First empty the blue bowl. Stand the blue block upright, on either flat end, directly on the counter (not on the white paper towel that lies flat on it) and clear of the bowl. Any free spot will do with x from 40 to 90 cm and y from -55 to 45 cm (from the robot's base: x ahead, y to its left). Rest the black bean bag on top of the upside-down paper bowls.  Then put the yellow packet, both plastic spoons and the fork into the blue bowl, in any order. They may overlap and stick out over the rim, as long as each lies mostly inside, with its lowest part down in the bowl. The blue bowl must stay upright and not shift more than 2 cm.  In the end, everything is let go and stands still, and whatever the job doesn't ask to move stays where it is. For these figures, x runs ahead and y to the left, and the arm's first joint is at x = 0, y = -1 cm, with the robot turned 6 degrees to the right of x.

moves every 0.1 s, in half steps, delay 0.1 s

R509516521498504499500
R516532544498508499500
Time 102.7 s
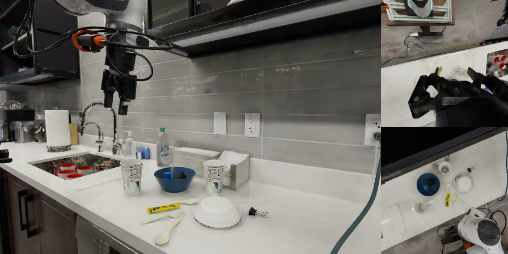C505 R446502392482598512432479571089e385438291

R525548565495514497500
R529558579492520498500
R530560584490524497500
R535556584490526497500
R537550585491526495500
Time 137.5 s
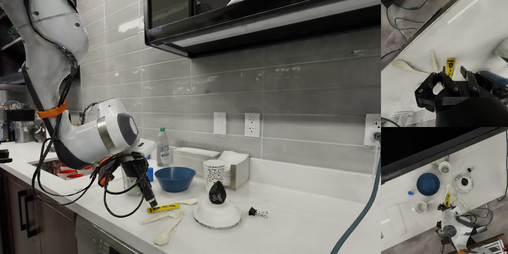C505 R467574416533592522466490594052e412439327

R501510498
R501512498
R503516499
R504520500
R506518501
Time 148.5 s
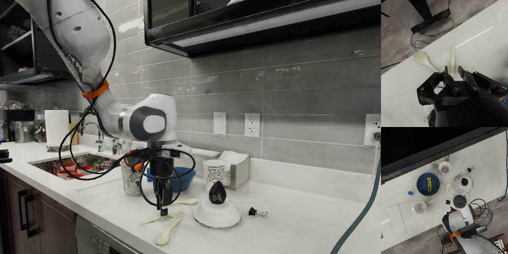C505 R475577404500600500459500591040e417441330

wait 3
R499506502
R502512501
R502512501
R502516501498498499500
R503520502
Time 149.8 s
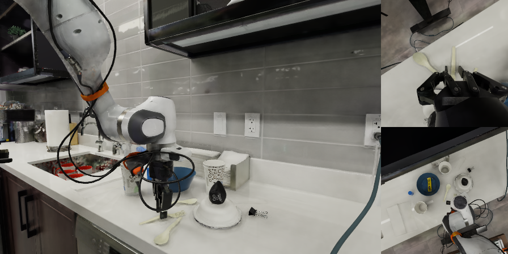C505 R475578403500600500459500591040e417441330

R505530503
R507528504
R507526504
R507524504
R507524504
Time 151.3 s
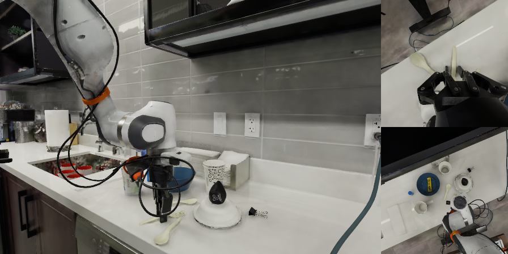C505 R475582404500600501459499591032e419442332

R498498499499500502472
R498500499499500502481
R498500499499500502488
R498500499500500500488
R499500497500500500488
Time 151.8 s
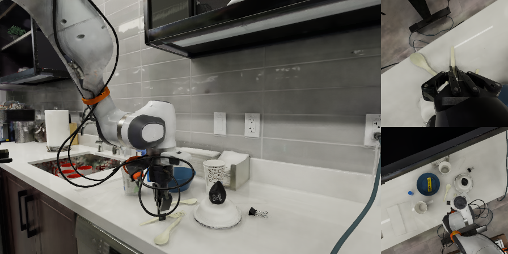C505 R475581404500600501459499591012e419442332

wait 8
R496476516
R490454529
R484438548497504505490
R480428564497508510490
R479430578496512516490
R479436585495516520490
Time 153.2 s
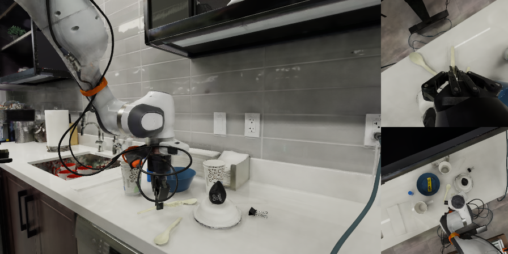C505 R472573409497600501459498591012e416440330

R480442588494518522490
R485448591492520523490
R492452592491520525490
R495454594491520525490
R506454595490520526490
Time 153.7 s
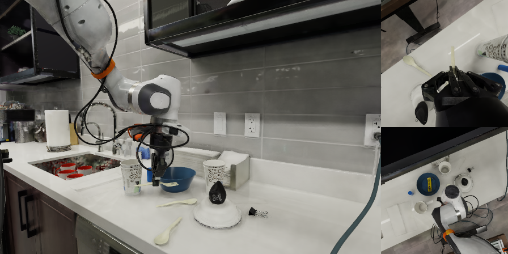C505 R467560421484599501467494594012e417442332

R513454595488520525490
R522462600488520525490
R529472604486520524490
R530496609486520524490
R532516615484520523490
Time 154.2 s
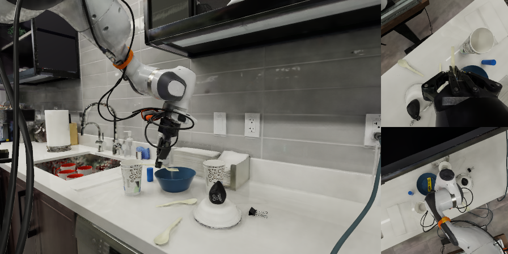C505 R468549435469595500476493597012e425448341

R526544612483520525490
R523562610483520525490
R518578593485516519490
R517582576486514513490
R513576558488510509490
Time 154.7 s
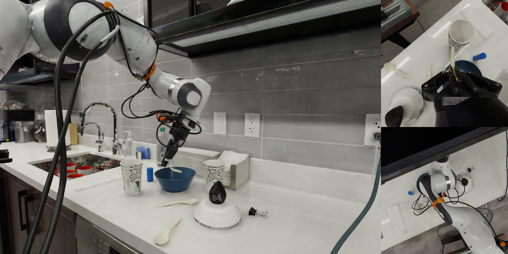C505 R471554450456590498485495599012e436462354

R507554541490508506490
R506544531492508502490
R503538523491508500490
R502536517491506500490
R500538516491506500490
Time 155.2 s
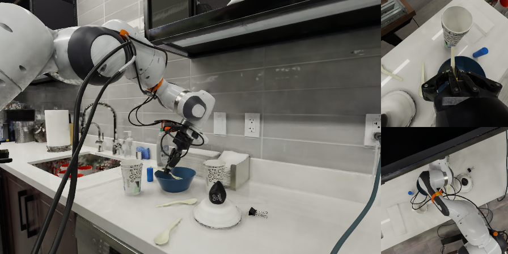C505 R472562455453588498487495599012e441471360

R500538516492506498490
R503540515492506498490
R503540515492506498490
R504540518493506496490
R504536518493506496490
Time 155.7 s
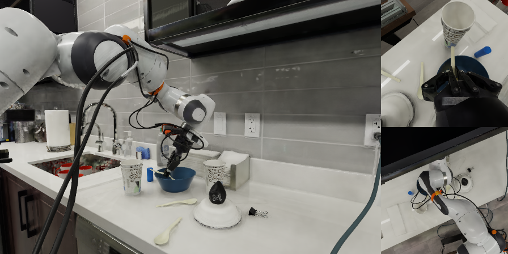C505 R471566455452587497487496599012e442473361

R506530517493506496490
R506526517494506494490
R507524516494506494490
R505522515494506494490
R505522515494506494490
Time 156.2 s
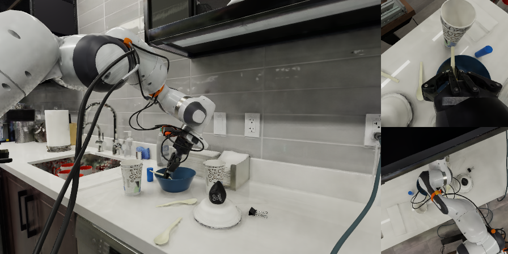C505 R471567456451587497487497599012e442474362

R506522513494506494490
R507518508496504495490
R508512502
R508504498
R506498497
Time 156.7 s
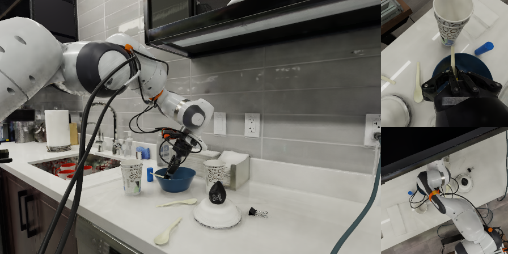C505 R471570458453588496490499600012e442476364

R503496495
R499496497
R498498496
R496498495
R496498495
R496498495
R496498495
R496498495
R496498495
R496498495
R496498495
R496498495
R496498495
R498496496
R497496498
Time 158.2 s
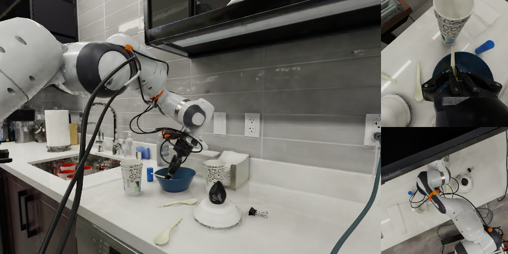C505 R472570457454588496490499600012e442476364

R498498499
hold
hold
hold
hold
R502500501500500500522
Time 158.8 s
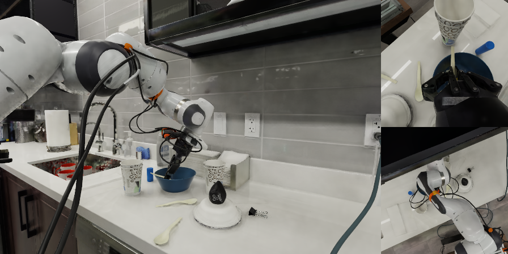C505 R472570457453588496490499600012e441476363

R502500501500500500522
R502500501500500500522
R502500501500500500514
R502500501500500500505
hold
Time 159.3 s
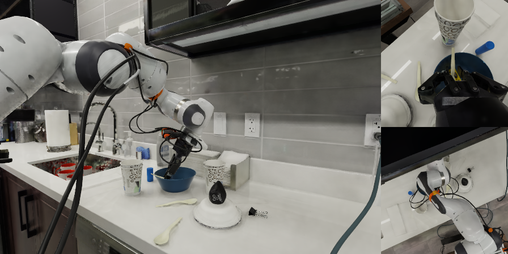C505 R472570457453588496490499600034e441476363

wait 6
R508472498
R516444495
R525422480506488497500
R531410465511480493500
R528426442517468487500
R522448425518462485500
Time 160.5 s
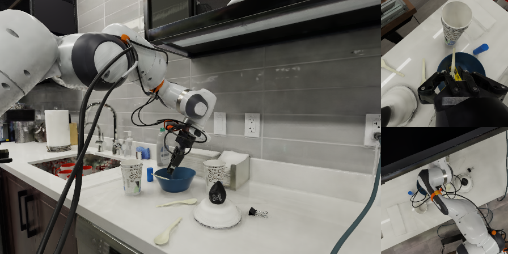C505 R476560455456590496485497599034e441472361

R510478409519456483500
R504500403520456481500
R500516399520454481505
R497524397519454479505
R495528396519454479505
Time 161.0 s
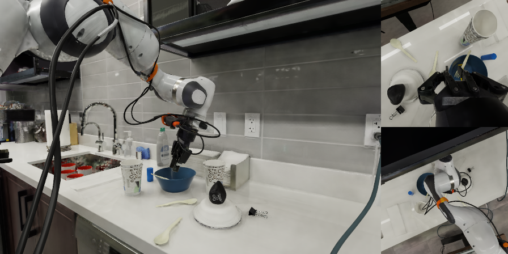C505 R481555441466594496459489591037e436459351

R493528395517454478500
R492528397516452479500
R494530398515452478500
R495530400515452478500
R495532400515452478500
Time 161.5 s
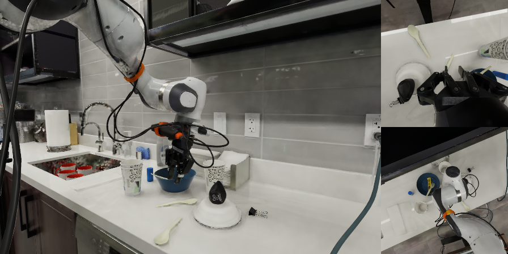C505 R482561425479598496434489574040e428449341

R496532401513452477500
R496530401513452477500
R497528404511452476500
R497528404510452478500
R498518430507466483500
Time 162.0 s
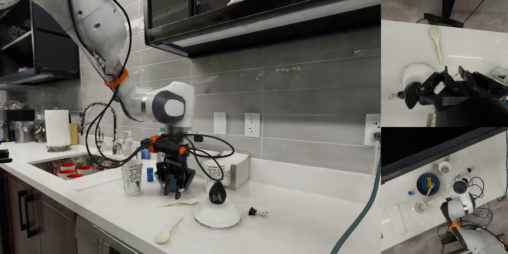C505 R482568409492600497414495551040e421443332

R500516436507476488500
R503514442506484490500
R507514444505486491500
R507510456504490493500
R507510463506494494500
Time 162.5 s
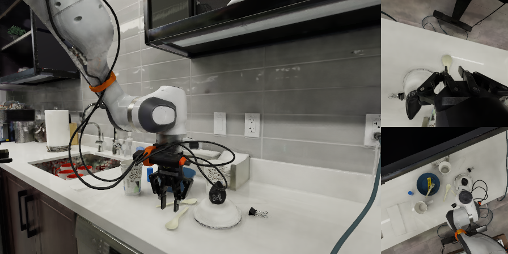C505 R482572398498600497408499539040e417440327

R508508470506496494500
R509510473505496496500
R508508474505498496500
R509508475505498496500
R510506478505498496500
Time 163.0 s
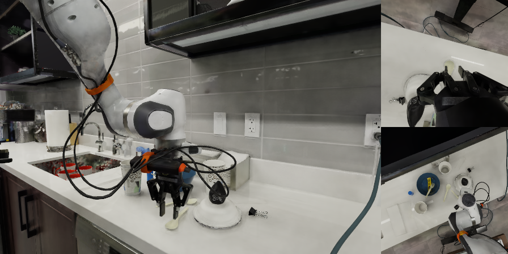C505 R482575393498600498407499538040e416439326

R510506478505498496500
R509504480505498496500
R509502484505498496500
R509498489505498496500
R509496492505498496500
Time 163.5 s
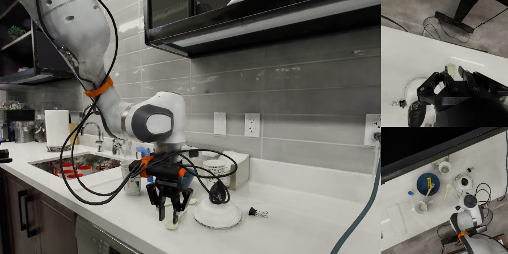C505 R482576391498600498408499538040e416439325

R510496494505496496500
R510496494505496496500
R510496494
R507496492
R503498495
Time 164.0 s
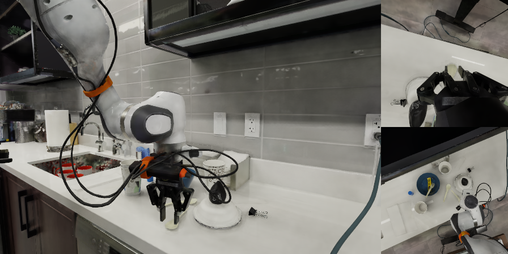C505 R483576390500600499407500537040e416439325

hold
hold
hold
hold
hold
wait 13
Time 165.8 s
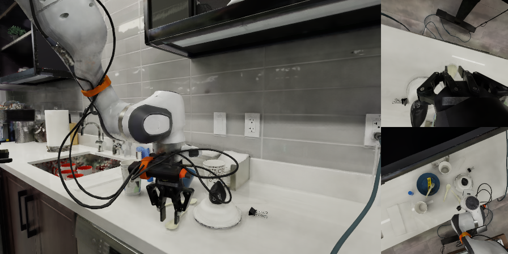C505 R483576390501600500407500536040e415439324

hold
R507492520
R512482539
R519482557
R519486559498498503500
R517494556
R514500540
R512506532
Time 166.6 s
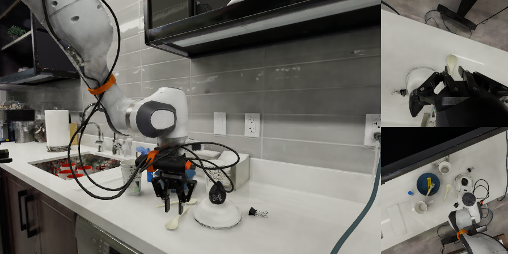C505 R485573398501600502406501534040e417440327

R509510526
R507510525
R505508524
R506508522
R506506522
